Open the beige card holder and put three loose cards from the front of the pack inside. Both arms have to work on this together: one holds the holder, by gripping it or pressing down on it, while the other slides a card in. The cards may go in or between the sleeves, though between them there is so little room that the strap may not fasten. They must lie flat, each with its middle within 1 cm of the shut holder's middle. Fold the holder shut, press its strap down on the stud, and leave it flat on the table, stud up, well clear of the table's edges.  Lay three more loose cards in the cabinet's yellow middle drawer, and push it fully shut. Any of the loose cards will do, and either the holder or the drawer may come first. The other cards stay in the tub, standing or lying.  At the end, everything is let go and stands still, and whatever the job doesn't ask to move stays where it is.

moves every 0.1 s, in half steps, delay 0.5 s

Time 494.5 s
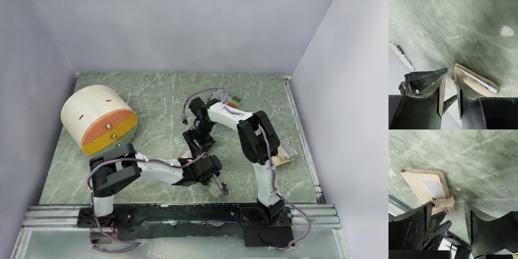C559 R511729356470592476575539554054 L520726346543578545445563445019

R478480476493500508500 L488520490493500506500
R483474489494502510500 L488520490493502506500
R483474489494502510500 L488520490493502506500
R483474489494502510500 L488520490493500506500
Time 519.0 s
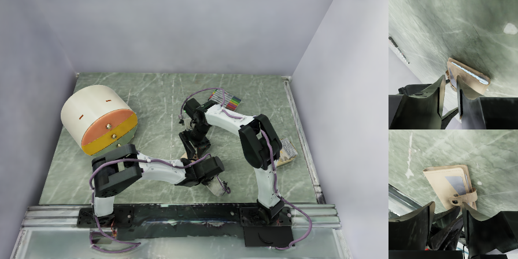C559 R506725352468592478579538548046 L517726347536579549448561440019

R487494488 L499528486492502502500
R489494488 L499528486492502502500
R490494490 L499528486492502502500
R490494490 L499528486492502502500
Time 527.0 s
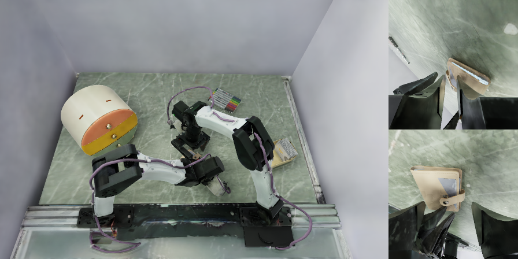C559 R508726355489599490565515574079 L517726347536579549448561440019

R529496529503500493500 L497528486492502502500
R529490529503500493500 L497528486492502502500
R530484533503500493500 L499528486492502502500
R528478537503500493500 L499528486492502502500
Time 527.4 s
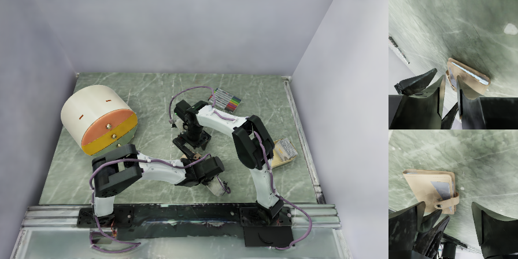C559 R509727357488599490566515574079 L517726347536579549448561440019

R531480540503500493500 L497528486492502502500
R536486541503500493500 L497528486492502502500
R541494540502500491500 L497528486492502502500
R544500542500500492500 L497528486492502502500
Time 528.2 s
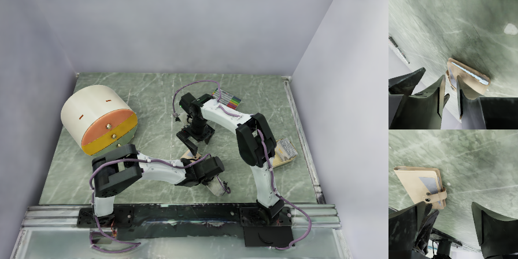C559 R513724363488599491566515574079 L517726347536579549448561440019

R528522537503498493500 L499528486492502502500
R526522535505500495500 L497528486492502502500
R521488532505500495500 L497498486492502502500
R518454529505500495500 L497466486492502502500
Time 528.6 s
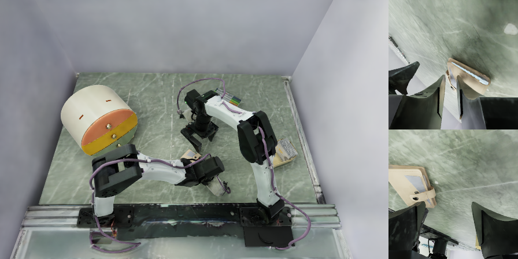C559 R517725367488599490566515573079 L517726347536579549448561440019

R518444529498510502500 L494460483482502510500
R523448522488520509500 L490454482471502518500
R531468510476530513500 L486456485464500524500
R530482506471536517500 L482466492461498527500
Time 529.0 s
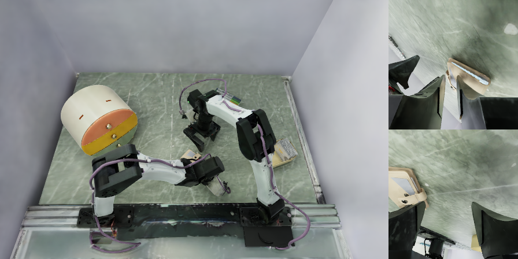C559 R520727369489599488566516574079 L517726347536579549448561440019

R523490501469538519500 L469490490458498534500
R515492501470538521500 L459510482455498540500
R509492502477528515500 L456510477454498543500
R505494503486518509500 L460502476455500540500
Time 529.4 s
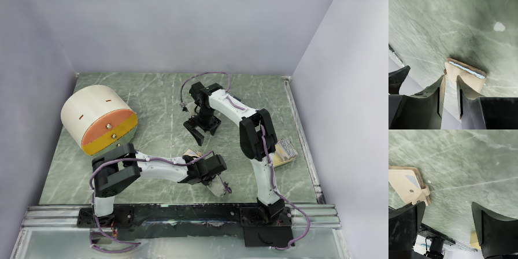C559 R519720373483598489567519571079 L518724345533585541443553437019

R504498501492510502500 L462494477455500540500
R505500503496506499500 L460492478455500540500
R507500505497504497500 L462490477466500532500
R510500506497504497500 L462488477476502522500
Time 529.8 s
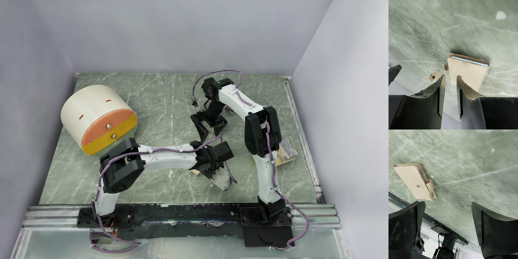C559 R522718373470593480575536555079 L517722345521594526439533428019

R509500504 L465484479487502515500
R507502505 L477480487491502508500
R507500503 L486480493497502505500
R507500505 L491480496
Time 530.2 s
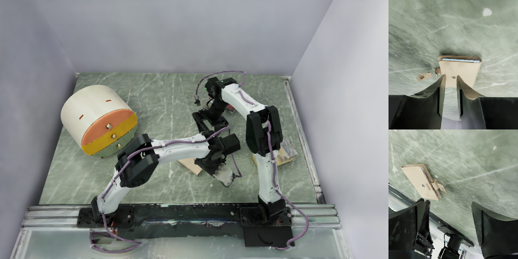C559 R522718373466591478576541550079 L517724345505600507436509423019

R505500503 L494480499
R505502503 L498482500
R502502502 L500486502
L502488502
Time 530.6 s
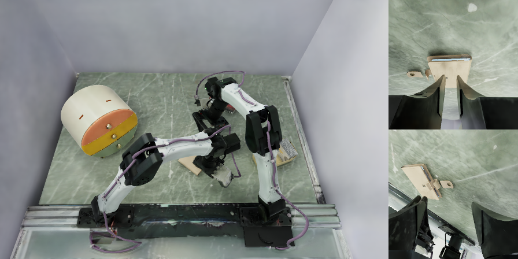C559 R522718373466591477577541549079 L513724343498600501436499423019

L503490503
L503492503
L502492502
L502492502
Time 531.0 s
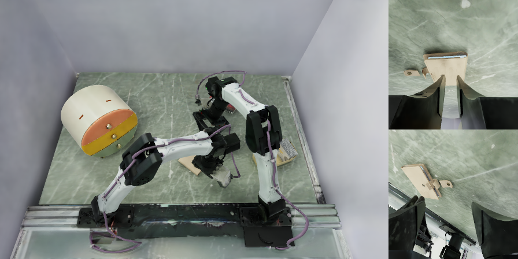C559 R522718373466591477577541548079 L512723342496600499436497424019

L502494502
L502496502
hold
hold
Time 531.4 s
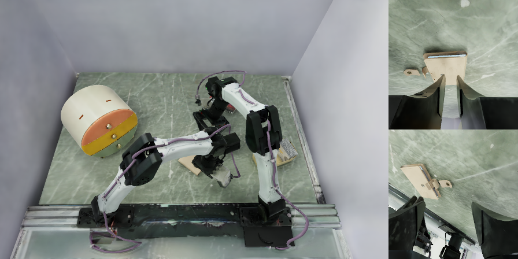C559 R523718374467591477578540549079 L512723342496600499435497424019

hold
hold
L498502500498500500540
L498502500498500500540
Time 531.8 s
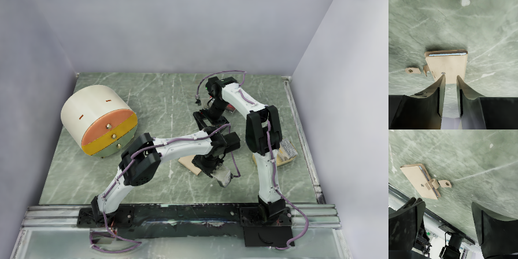C559 R523718374467592477578540549079 L512722342497600500435498424019

L498502500498500500540
L500502498500500500531
L502502498500500500526
L502502498500500500513
hold
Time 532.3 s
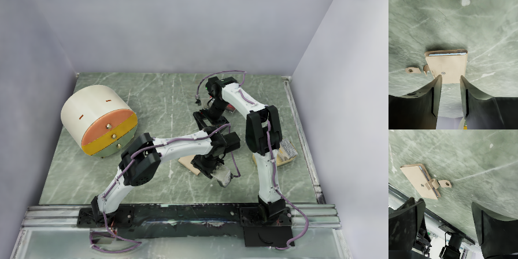C559 R523718374467592477578540549079 L512722342497600500435498424044

hold
hold
hold
hold
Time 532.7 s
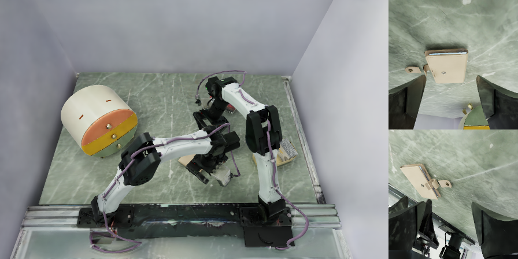C559 R523718374467592477578540549079 L512722343497600500436498423087

L504512501
L509520504500498500500
L510530506
L510538506
L507544505
L502548502497496505500
L496554499495496507500
L493556497496496509500
L491558498496498509500
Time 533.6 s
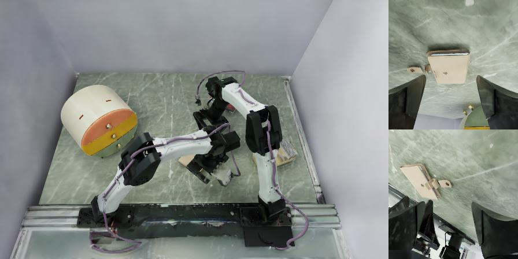C559 R523718374467592477578540549079 L513722343499600500436500423088

L491554498496498509500
L489548496496498509500
L489542496496498509500
L489538496495498507500
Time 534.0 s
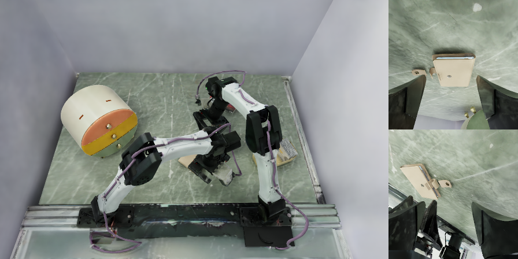C559 R523718374467592477578540549079 L515724344501600501436502423088

L489536496495498507500
L489536496496498509500
L489534498496498509500
L489530498497498507500
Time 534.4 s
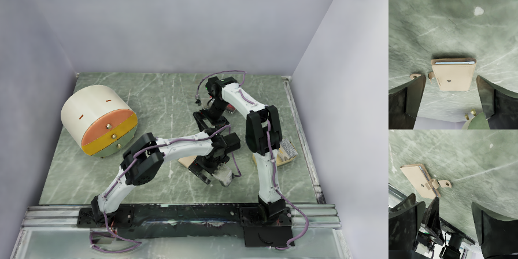C559 R523718374467592477578540549079 L515726344501600501436501423088

L492520500497498505500
L496508501
hold
hold
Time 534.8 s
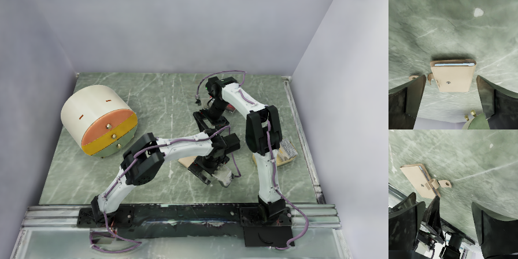C559 R523718374467592477578540549079 L515727344500600501436500423088

L501496504
L502496502
L502496502
L504496499
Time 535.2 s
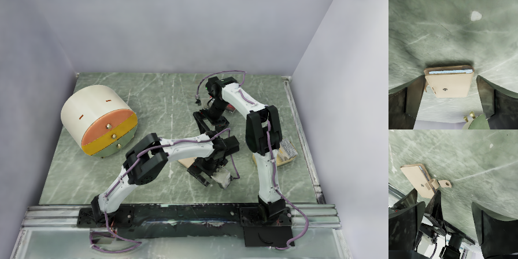C559 R523718374467592477578540549079 L513731343497600499436497423088

L504496501
L502496502
L502496502
L502496502
L504494501502500500495
L504492501502500500495
L504494501502500500493
L502496500500500502493
L498498498500500502493
L498500498500500502493
L497502497500500502493
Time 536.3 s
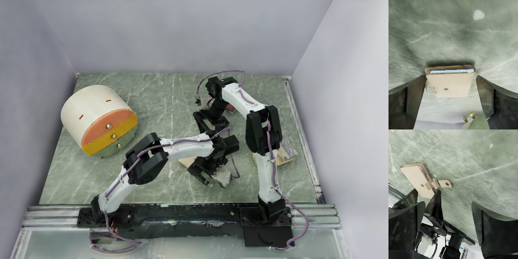C559 R523718374467592477578540549079 L514731344498600499437498423085

L497500497500500502495
L497500497500500502495
L497502497500500502506
L495498497513500493500
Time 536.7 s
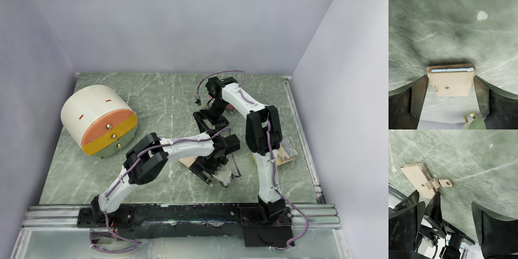C559 R523718374467592477578540549079 L514730344499600499437499422078

L495492497525502482500
L493490495533500474500
L496488499539500471500
L500486502542498468500
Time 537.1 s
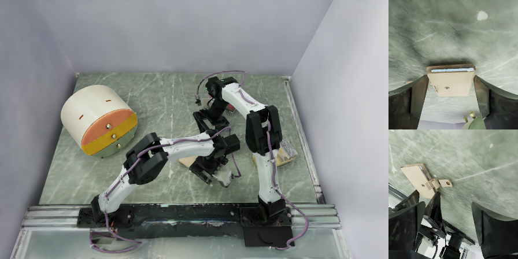C559 R523718374467592477578540549079 L514730344499600499437499422078

L503484503544498466500
L501484504544498466500
L501486504543498464500
L501486504543498464500
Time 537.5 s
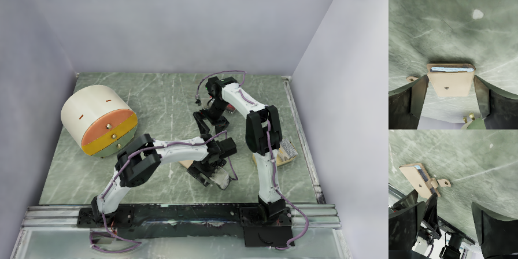C559 R523718374467592477578540549079 L513729343504600507437508423078

L501488504543498464500
L500488502543498464500
L500488502545498464500
L500488502545498462500
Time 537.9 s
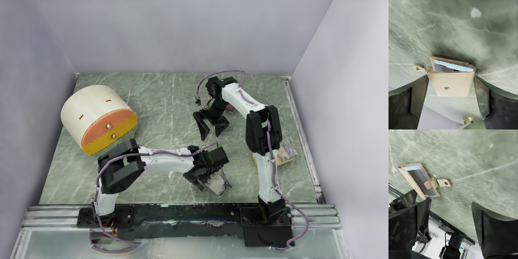C559 R523718374467592477578540549079 L512727342519595525439532427078

L500488502545498462500
L500488502545498462500
L498488502543500462500
L498486500543500462500
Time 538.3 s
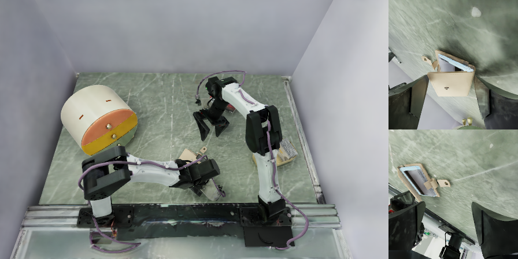C559 R523718374467592477578540549079 L511725341535582546447558438078

L498486498545500462500
L498490500533498470500
L496490501521500481500
L496494501508500490500
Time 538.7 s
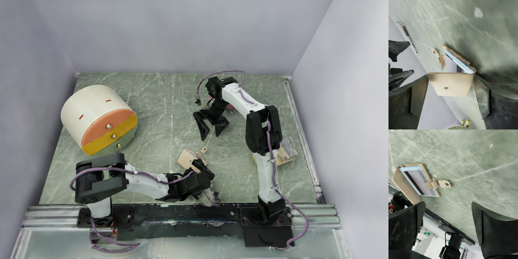C559 R523718374467592477578540549079 L510724339547563561458577452078

L496496499505502495500
L498498498
L496498499
L496498499
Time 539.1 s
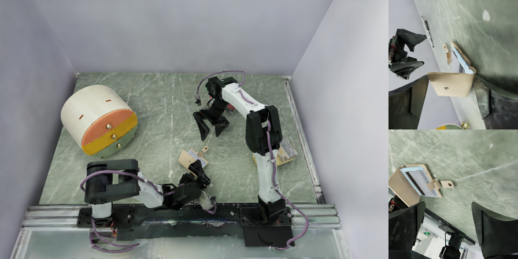C559 R523718374467592477578540549079 L511723339556543571471590468078

hold
hold
hold
hold
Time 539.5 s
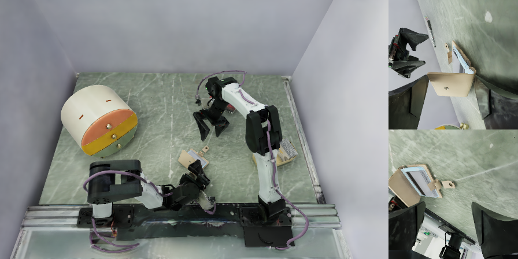C559 R523718374467592477578540549079 L511723339557540572473591470078

hold
L500498500500498500514
L500498500500498500511
L500500500500498500509
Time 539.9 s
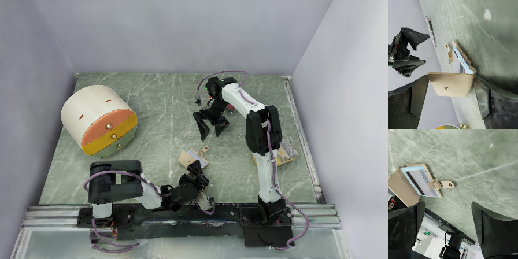C559 R523718374467592477578540549079 L510723339558539572474592471078

L500506500
L500506498
L500506498
L488496484491500506500
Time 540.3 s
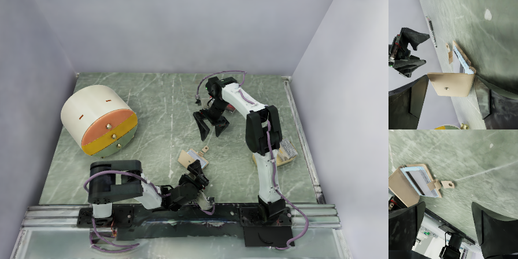C559 R523718374467592477578540549079 L510722339558538572474592471082

L477484468488500511500
L477476468476500520500
L482468475467500526500
L494462491461498529500
L499462496457496530500
L491474498455496536500
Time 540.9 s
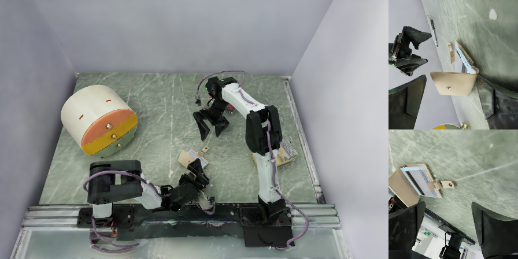C559 R523718374467592477578540549079 L510722339557539572474592471087

L483482496453498539500
L483484496453498539500
L485486497453498539500
L488496501451498539500
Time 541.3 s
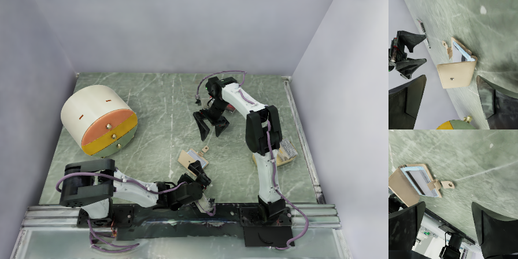C559 R523718374467592477578540549079 L509717334553556564463583459087

L488504501452500541500
L486504503451500539500
L490500502451500539500
L492498502453502537500
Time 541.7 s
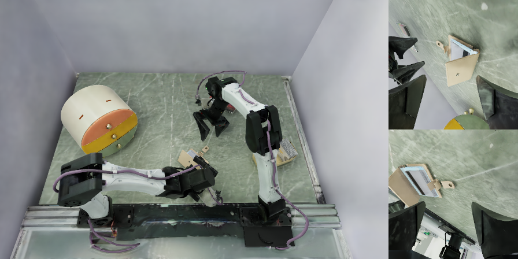C559 R523718374467592477578540549079 L510712335541576551451565442087

L492496502454502534500
L485498499465504528500
L485496497465504528500
L487494499463506528500
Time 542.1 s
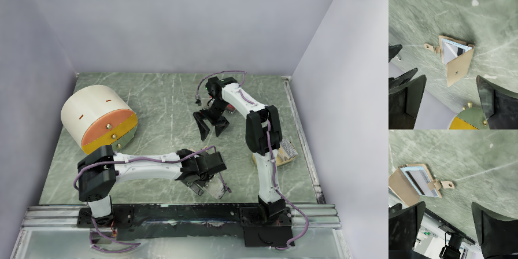C559 R523718374467592477578540549079 L511711337524591533442541429087

L495492503468506521500
L488494501477504515500
L478494494486504509500
L486490493491504504500
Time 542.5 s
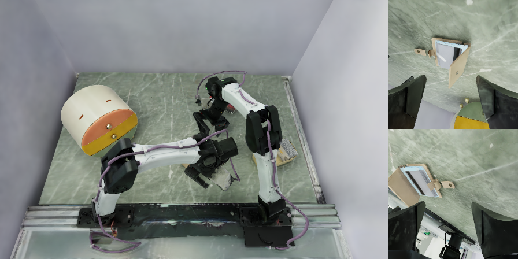C559 R523718374467592477578540549079 L512711338509598515439517422087

L498490498496504499500
L503490503
L505490505
L503492505
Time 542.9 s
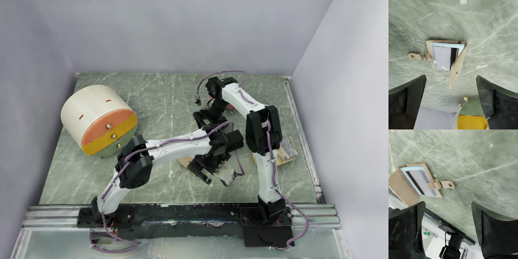C559 R523718374467592477578540549079 L513712340500600503439503421087

L501496506
hold
hold
hold
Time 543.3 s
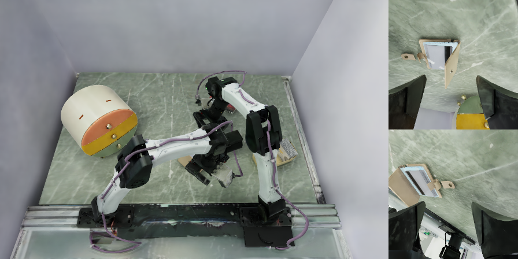C559 R523718374467592477578540549079 L511711338497600500437498422087

hold
L500500500500500500495
L500500500500500500495
L502500500500500500493
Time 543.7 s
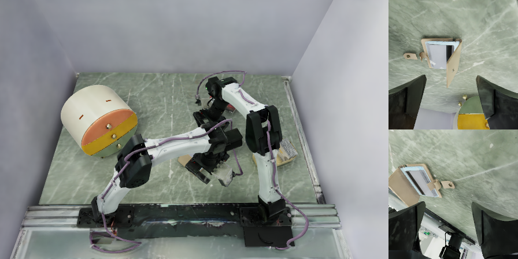C559 R523718374467592477578540549079 L511711339498600499437498422087

L500500500500500500493
L502498500500500500493
L502500500500500500493
L500500500500500500493
L500500500500500500493
L500500500500500500493
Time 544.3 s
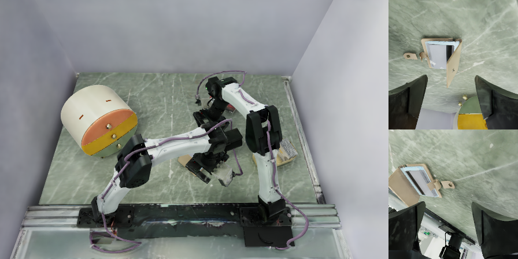C559 R523718374467592477578540549079 L511711339498600499437498422081

L500500500500500500493
L500500500500500500493
L500500500500500500493
L500500500500500500493
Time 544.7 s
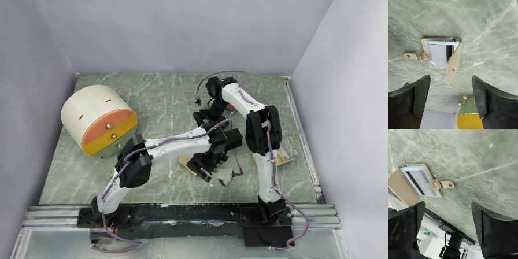C559 R523718374467592477578540549079 L511711339498600500437498422071

L500500500500500500493
L500500500500500500493
L500500500500500500493
L500500500500500500493
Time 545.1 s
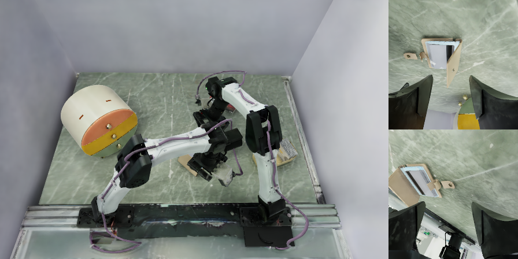C559 R523718374467592477578540549079 L511711339498600500437498422062

L500500500500500500493
L500500500500500500493
L500500500500500500493
L500500500500500500493
